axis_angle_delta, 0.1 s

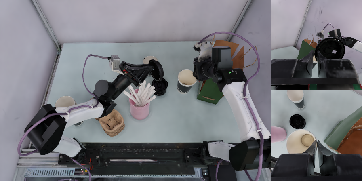R 331 -247 256, 71 27 -65, 38 -92 3, 5. L 285 -28 368, 52 -72 46, -84 -33 43, 11. Camera -171 7 957, 50 3 -86, 1 -100 -3

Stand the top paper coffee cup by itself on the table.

right position: -2.9 -1.6 -4.1; rotation: 0.09 0.89 0.45 3.6; gripper: 0.4
left rotation: -0.20 -0.61 0.77 0.1; gripper: 0.8
